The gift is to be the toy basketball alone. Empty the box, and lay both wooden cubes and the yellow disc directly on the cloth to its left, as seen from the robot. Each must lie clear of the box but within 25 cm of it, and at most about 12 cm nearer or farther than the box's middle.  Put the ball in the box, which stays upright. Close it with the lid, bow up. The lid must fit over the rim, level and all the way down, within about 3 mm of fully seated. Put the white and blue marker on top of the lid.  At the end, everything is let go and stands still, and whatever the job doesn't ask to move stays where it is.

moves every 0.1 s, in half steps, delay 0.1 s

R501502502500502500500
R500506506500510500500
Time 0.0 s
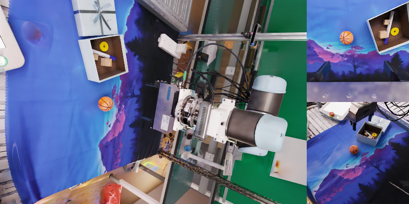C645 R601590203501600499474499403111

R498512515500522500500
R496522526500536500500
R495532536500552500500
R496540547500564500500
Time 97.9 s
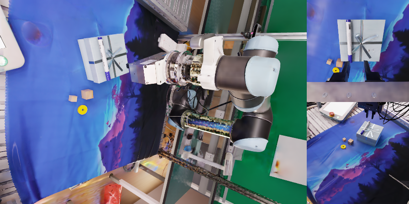C645 R596599234500600500401500485028

hold
hold
hold
hold
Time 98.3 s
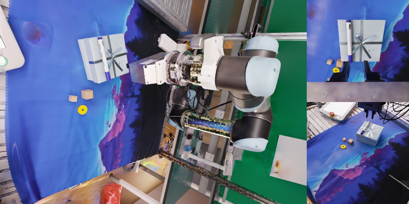C645 R596599234500600500401500485028

hold
hold
hold
hold
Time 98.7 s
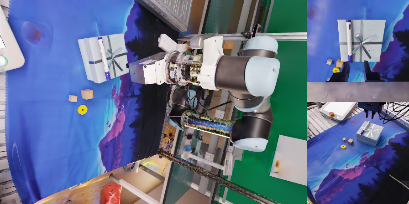C645 R596600234500600500401500485028

hold
hold
hold
hold
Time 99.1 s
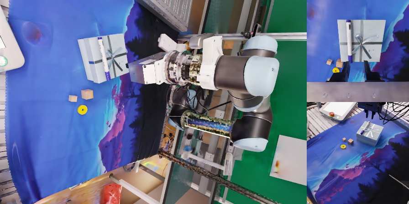C645 R596600234500600500401500485028

done
